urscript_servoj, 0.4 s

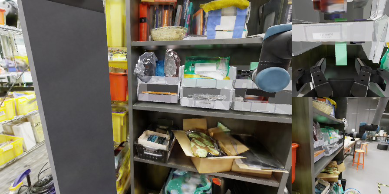R joints -225 -16 80 -63 28 0, 743 -238 -159, 95 30 0, -30 95 0, 61. Camera -94 -382 -96, 65 72 -26, 74 -67 0
servoj([-3.9209, -0.2747, 1.3905, -1.1064, 0.4869, -0.0087])
rq_move(72)

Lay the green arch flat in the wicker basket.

servoj([-3.7785, -0.1839, 1.1087, -0.9176, 0.6290, -0.0067])
